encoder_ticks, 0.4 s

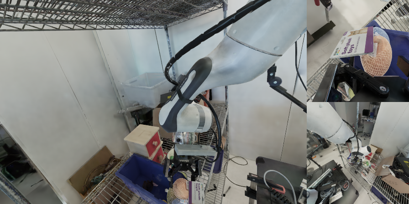R joints -1 33 -1 -113 43 128 4, 567 81 109, -11 54 -83, 64 68 36, 88. Camera 358 331 612, 65 -66 -36, -75 -61 -23
2032,2421,2034,761,2536,3499,2088,88

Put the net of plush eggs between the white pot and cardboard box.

2032,2421,2034,761,2536,3499,2088,45
